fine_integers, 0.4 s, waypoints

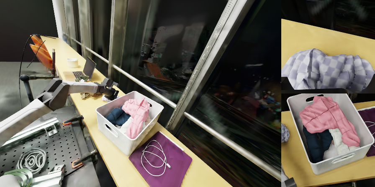R 614 297 25, 70 36 -61, 46 -89 0, 51. Camera 300 -398 566, 59 65 -49, 80 -56 21
61394,29678,2501,-25719,-6211,-12615,5064

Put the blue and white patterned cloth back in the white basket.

60692,29137,11068,-25248,-6109,-13356,1017
